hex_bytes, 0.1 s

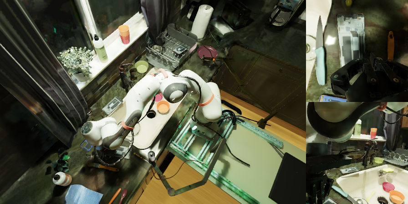R -267 1147 299, 19 97 -13, -27 -8 -96, 16. Camera 1182, 0 85 52, 100 0 0

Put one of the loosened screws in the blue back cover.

7CA80380481E7BC7E4D11
